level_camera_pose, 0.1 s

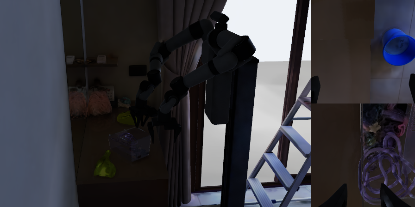R -77 703 1626, -8 100 -6, -76 -10 -64, 32. L 35 674 1392, -2 100 -2, 99 2 12, 89. Camera 836, 0 34 94, 100 0 0
R481676656492600494424490436032 L509668598498600498599502512089

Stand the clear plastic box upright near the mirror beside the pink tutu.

R481680656493600495424491436034 L509669598499600498599502512089
